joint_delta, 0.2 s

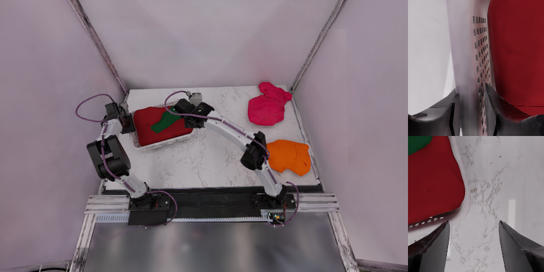R joints 53 129 133 -66 31 45, 354 72 191, 65 4 -76, 3 -100 -2, 51. L joints 22 99 68 -27 7 7, 382 440 90, 54 7 -84, 21 -98 5, 22. Camera -166 11 972, 49 2 -87, 0 -100 -3

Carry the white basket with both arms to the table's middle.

R524566599433529534499 L505507515464543619478
